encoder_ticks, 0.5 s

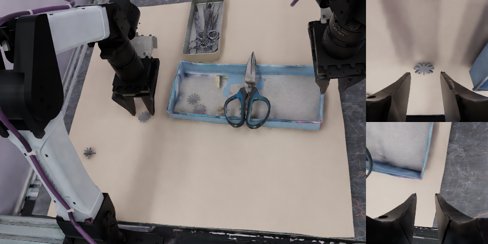R joints 36 112 98 -58 4 25, 331 -57 125, 27 13 -96, 21 -98 -7, 28. L joints 5 108 71 -50 0 0, 303 334 26, 2 0 -100, 10 -100 0, 39. Camera -82 -29 703, 45 32 -84, 24 -94 -23
2456,3320,3162,1384,2093,2327,28,2110,3276,2852,1483,2044,2047,39

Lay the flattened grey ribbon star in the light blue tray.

2456,3320,3162,1384,2093,2327,28,2109,3302,2848,1486,2039,2046,40
